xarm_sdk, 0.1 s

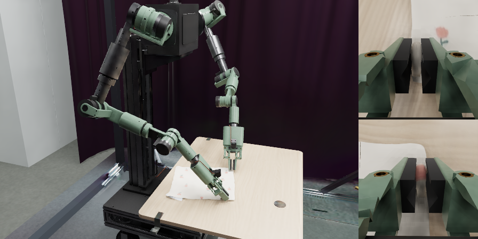R 436 -411 22, 62 16 -77, 25 -97 0, 8. L 411 -163 22, 14 -55 -82, -97 -25 1, 8. Base. Camera 674 -1510 756, -35 87 -34, 93 37 0
right.set_servo_cartesian([436.1, -411.0, 22.5, -179.9, -39.8, 14.4])
right.set_gripper_position(93)
left.set_servo_cartesian([410.5, -163.2, 22.4, 179.4, -34.6, -74.9])
left.set_gripper_position(92)
base.move(0.0, 0.0, 0.0)

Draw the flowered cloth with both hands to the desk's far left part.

right.set_servo_cartesian([435.9, -411.1, 22.5, -180.0, -39.9, 14.4])
right.set_gripper_position(0)
left.set_servo_cartesian([413.2, -162.3, 23.1, 179.7, -34.6, -75.1])
left.set_gripper_position(0)
